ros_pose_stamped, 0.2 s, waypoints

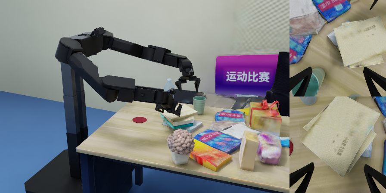R 566 -71 118, 10 60 -79, 99 -17 0, 99. L 619 156 181, 27 -48 -83, -87 -50 0, 100. Camera 977 -1674 820, -31 88 -34, 94 34 0
right_pose: {position: {x: 0.5657, y: -0.0705, z: 0.1176}, orientation: {x: -0.725, y: -0.608, z: -0.246, w: 0.209}}
right_gripper: {position: 0.0989}
left_pose: {position: {x: 0.6191, y: 0.1558, z: 0.1808}, orientation: {x: 0.830, y: -0.478, z: 0.249, w: 0.146}}
left_gripper: {position: 0.0997}

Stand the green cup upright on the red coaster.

right_pose: {position: {x: 0.5687, y: -0.0785, z: 0.1226}, orientation: {x: -0.725, y: -0.606, z: -0.253, w: 0.209}}
right_gripper: {position: 0.0999}
left_pose: {position: {x: 0.6285, y: 0.2121, z: 0.1836}, orientation: {x: 0.857, y: -0.401, z: 0.292, w: 0.138}}
left_gripper: {position: 0.1000}
